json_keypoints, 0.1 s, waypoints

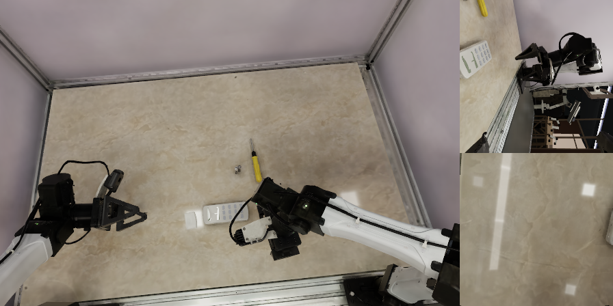R 155 -108 91, -13 28 -95, 98 17 -8, 84. L 226 205 174, -4 -100 -8, -7 -8 99, 85. Camera 53 -12 896, 39 -2 -92, -9 -100 -2
{"right": {"points": [170.7, -141.4, 205.7, 104.2, -117.1, 95.7, 206.2, -99.5, 87.0]}, "left": {"points": [231.3, 324.3, 184.1, 222.8, 200.7, 226.6, 229.9, 208.8, 122.2]}}

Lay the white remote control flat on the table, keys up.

{"right": {"points": [170.1, -139.8, 221.4, 111.7, -109.7, 108.2, 214.8, -92.1, 108.1]}, "left": {"points": [230.3, 324.0, 183.7, 222.7, 200.5, 226.2, 229.9, 208.5, 122.1]}}
